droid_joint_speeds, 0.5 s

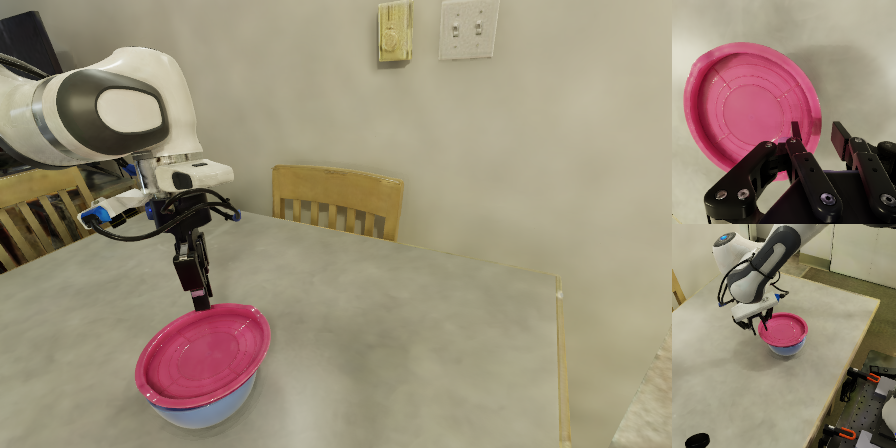R joints -5 19 1 -123 -13 133 47, 523 -66 112, -16 -14 -98, 67 71 -21, 36. Camera 280 -467 435, 76 46 -46, 49 -87 -7

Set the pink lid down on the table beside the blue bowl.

[0.00, 0.03, -0.01, -0.02, -0.01, 0.06, 0.02, 0.59]
